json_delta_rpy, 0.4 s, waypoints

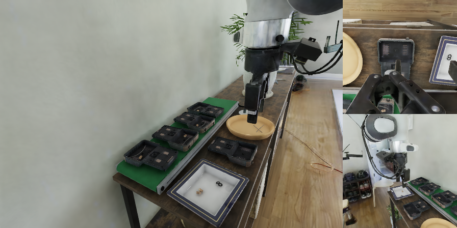R 464 -3 174, -1 0 -100, -1 100 0, 71. Camera 380 463 390, 55 -73 -42, -82 -57 -7

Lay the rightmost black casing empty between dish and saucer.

{"done": true}
